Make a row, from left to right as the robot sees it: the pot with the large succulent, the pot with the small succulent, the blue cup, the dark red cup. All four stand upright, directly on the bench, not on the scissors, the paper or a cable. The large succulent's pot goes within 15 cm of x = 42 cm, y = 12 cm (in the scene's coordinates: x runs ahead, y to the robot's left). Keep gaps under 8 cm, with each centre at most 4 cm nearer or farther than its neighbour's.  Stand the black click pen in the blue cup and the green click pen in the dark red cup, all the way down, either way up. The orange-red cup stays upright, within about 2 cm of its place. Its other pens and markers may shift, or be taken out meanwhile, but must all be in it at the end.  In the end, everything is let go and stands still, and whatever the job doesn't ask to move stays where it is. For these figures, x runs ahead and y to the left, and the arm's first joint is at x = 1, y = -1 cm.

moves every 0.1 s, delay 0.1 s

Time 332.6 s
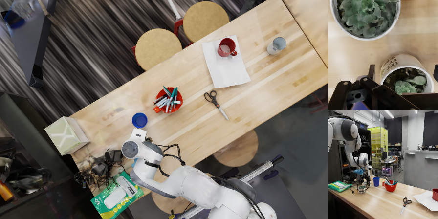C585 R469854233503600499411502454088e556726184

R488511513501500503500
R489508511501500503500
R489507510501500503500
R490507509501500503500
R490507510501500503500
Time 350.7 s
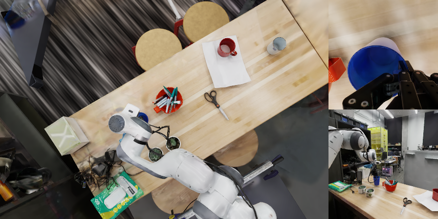C585 R465841263510599505405511472004e550737193

R542487487498505500497
R541489485498505501497
R541489484498505502497
R546488484498506502497
R537490487498505502497
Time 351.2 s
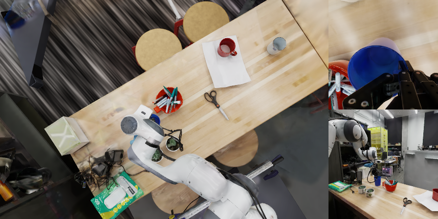C585 R480836261512599504403513477004e559727187

R539488487498505502497
R540488487498505503497
R545487487498505503497
R537488490499504503497
R538487490499503503497
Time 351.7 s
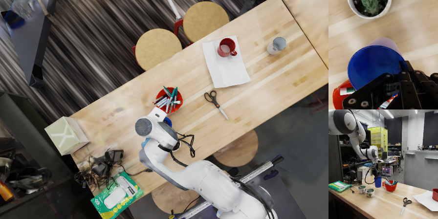C585 R495833257513599502402513485004e567720180

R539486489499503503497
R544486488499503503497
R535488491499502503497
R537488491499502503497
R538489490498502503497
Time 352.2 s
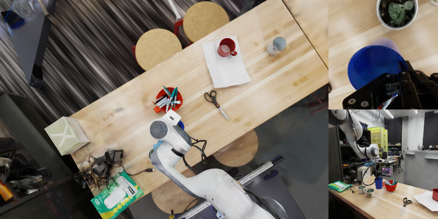C585 R509829254513599502401513491003e574714172

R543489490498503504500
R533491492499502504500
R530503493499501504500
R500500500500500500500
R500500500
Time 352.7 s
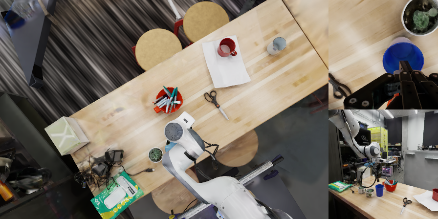C585 R523827252514599501401514496001e579711164

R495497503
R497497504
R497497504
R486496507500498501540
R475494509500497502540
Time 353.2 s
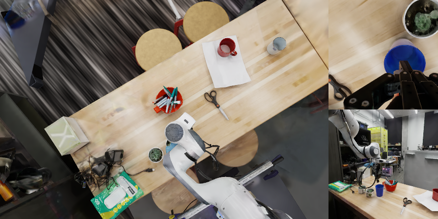C585 R523828251514599501401514496003e579711164

R475494509500497502537
R472500511499496502528
R472505511498495502519
R473509512498495502510
R474509512498495502500
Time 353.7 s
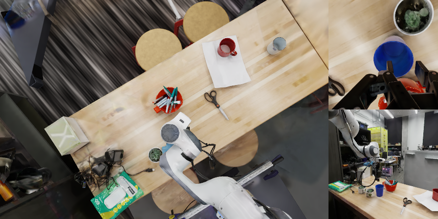C585 R516827252512599503401512492041e578711166

R478507512498496502500
R483508511498496502500
R487509510499496501500
R489510509499496501500
R491510508499496501500
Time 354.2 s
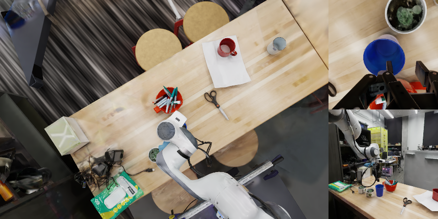C585 R513830253511599502401511491041e576713169

R491511508499496501500
R492509508499497501500
R492506507499497501500
R492504507499497501500
R492502507499497502500
